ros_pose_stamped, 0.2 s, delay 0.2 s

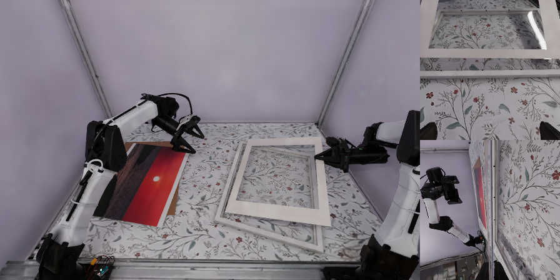R 356 -377 124, 22 93 -29, -9 -28 -96, 3. L 422 73 140, -26 -82 -50, -95 31 0, 89. Camera -179 3 650, 77 2 -63, 2 -100 -2
right_pose: {position: {x: 0.3562, y: -0.3773, z: 0.1235}, orientation: {x: -0.796, y: 0.104, z: -0.063, w: 0.592}}
right_gripper: {position: 0.0028}
left_pose: {position: {x: 0.4218, y: 0.0725, z: 0.1398}, orientation: {x: 0.511, y: -0.700, z: 0.294, w: 0.403}}
left_gripper: {position: 0.0888}

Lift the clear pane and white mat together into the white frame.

right_pose: {position: {x: 0.3599, y: -0.3743, z: 0.1061}, orientation: {x: -0.800, y: 0.085, z: -0.073, w: 0.590}}
right_gripper: {position: 0.0000}
